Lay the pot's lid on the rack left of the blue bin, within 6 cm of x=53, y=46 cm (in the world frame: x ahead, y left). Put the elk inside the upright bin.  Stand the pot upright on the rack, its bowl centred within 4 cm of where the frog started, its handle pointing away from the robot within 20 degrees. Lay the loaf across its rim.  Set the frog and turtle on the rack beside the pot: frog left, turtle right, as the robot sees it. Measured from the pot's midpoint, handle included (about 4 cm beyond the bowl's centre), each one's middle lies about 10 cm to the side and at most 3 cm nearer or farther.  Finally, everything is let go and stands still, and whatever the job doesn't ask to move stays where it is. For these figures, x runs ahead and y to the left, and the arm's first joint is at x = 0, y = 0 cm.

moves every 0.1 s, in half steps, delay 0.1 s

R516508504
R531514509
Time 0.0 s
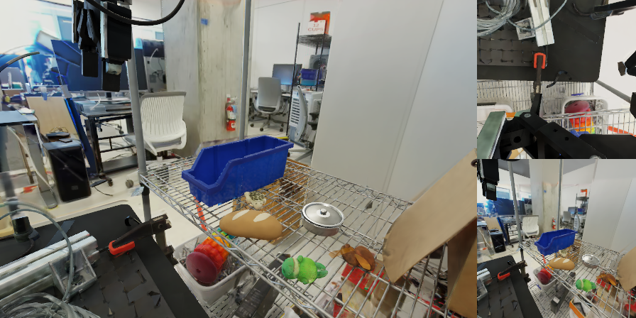C520 R447509341481598502431485571089e400401245

R570532519
R605548525499500497500
R640562533497502497500
R659570541495502496500
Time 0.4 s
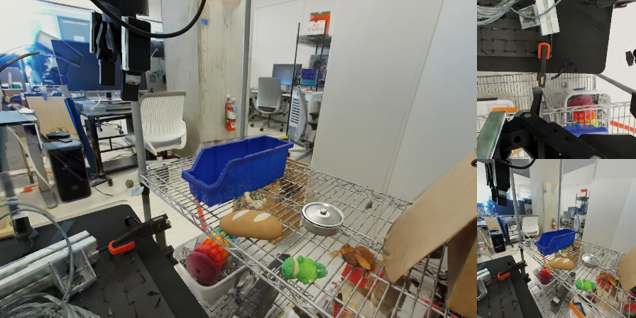C520 R455513343483598504432485571089e404400250

R669576548493502495500
R671580553494502493500
R672582555494502493500
R672582555494502493500
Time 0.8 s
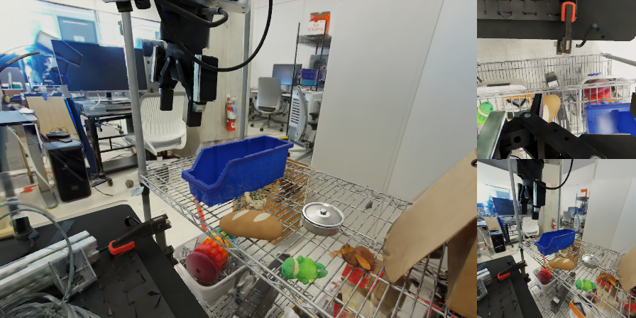C520 R478524348487599503434489574089e420397267

R673582554494502493500
R675582553495504491500
R675582553497504492500
R675582553497504492500
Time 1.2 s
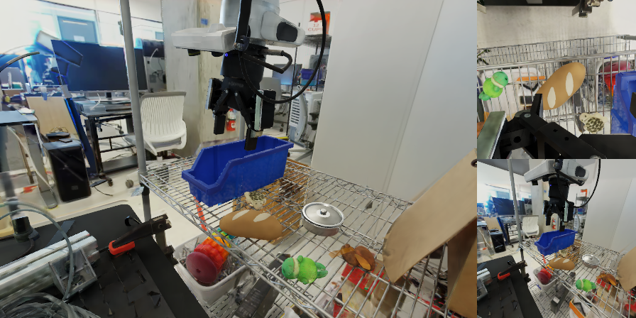C520 R504536356492600502436493577089e440403284

R675582553496504490500
R677582553496502490500
R675582553496502490500
R675582553497504492500
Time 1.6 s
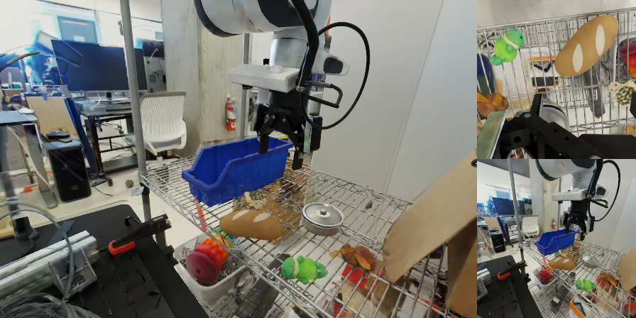C520 R527547362497600501438497578089e456414296

R660576548497502492500
R645568542
R610552532
R586538523
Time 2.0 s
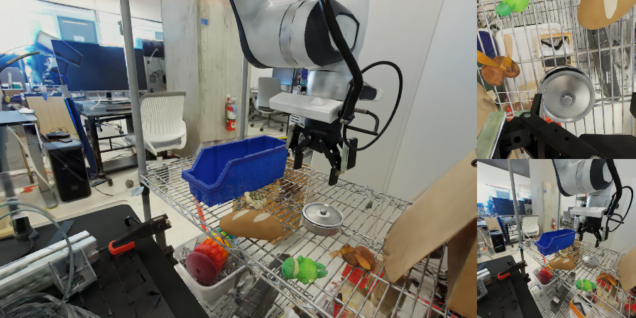C520 R547558368500600502440499580089e467427303

R555520514
R536508507
R522500500
R514498497495496502500
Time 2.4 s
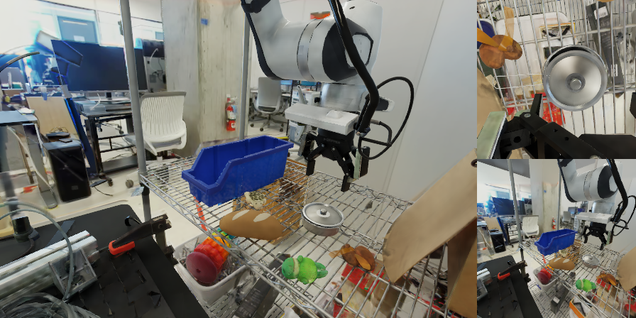C520 R552561370501600502440499580089e471433306

R511498494495496502500
R509498493
R509500493
R506502496
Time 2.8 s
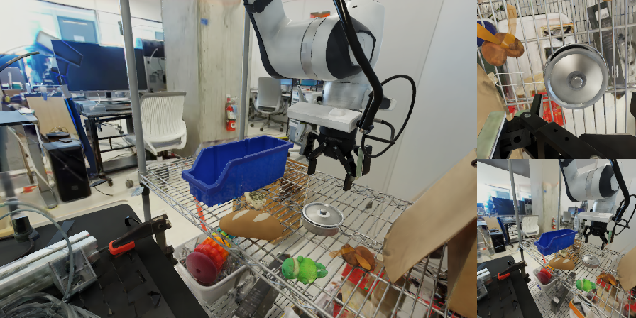C520 R553560370500600500439500579089e472434306

R503502497
hold
hold
hold
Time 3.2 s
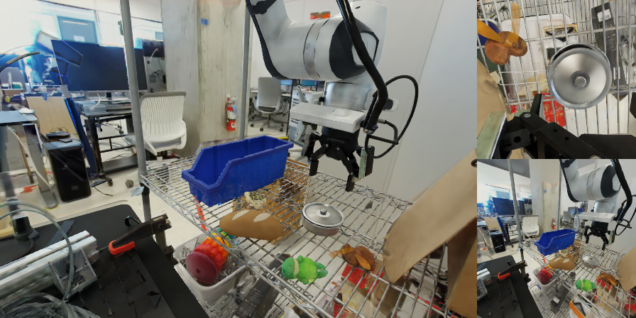C520 R554560370500600499439500579089e472435306

hold
R500514504500500500460
R502530510500500500460
R505562515500500500460
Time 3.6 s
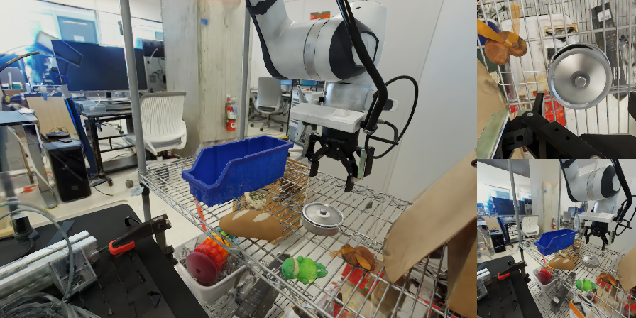C520 R554561370499600499439500579075e473437307

R508588521501500498471
R508594521503500499481
R508588521503500497491
R508566521
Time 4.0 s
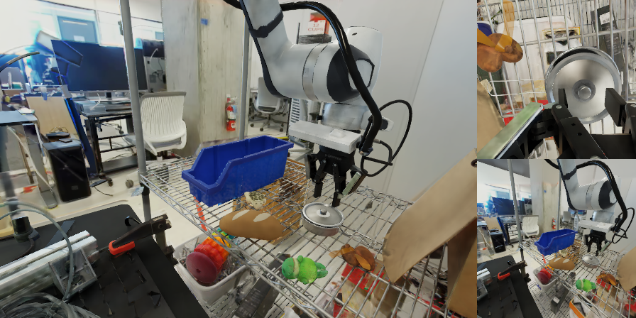C520 R554574370498600498439500579045e476443309

R507546518504500495500
R507524518504500495500
R506510518504500495500
R504502517504500495460
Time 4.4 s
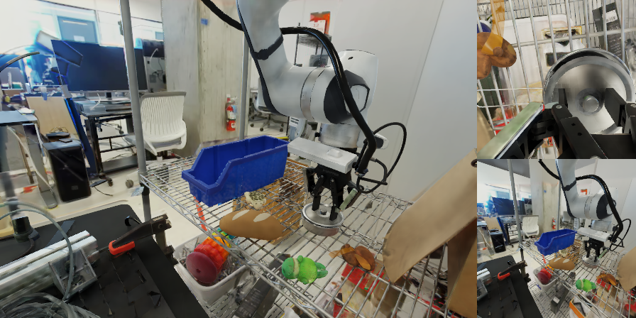C520 R555580370498600498439501579045e477447310

R502500516503500497460
R501500513503500497460
R501502513503500497469
R500502511503502497480
